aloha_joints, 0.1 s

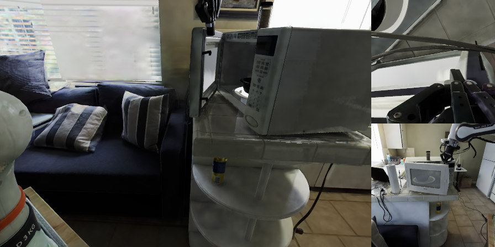R joints 27 -9 -31 -106 -4 115 -98, 587 -73 884, 29 0 -96, -96 -6 -29, 0. Camera 22 -376 863, 75 51 -43, 58 -82 3
[0.465, -0.163, -0.549, -1.847, -0.074, 2.002, -1.706, 0.00]

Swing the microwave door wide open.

[0.476, -0.299, -0.451, -2.020, -0.147, 2.104, -1.534, 0.00]
